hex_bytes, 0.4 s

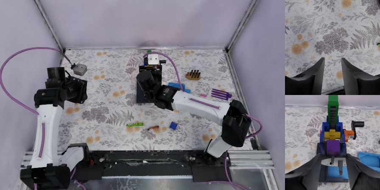R 34 696 539, -1 23 97, 100 -4 2, 44. L -275 722 430, 22 74 63, 95 0 -32, 30. Camera 958, 0 86 51, 100 0 0

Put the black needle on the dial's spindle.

7A6A6D7BF7586716307C4800800800800800800A75
